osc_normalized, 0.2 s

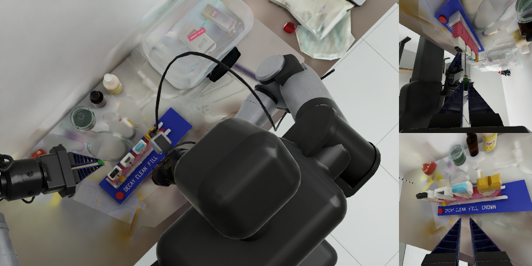R 259 35 83, 53 30 -79, 3 -94 -34, 22. L 343 140 221, -34 -71 -62, 90 -43 0, 11. Camera 55 67 1439, 14 -13 -98, -69 -72 0

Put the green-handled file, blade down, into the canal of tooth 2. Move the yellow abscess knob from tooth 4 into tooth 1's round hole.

[-0.024, -0.152, 0.037, -0.004, 0.008, -0.002, 0.43, -0.016, -0.078, 0.000, 0.000, 0.000, 0.000, 0.91]
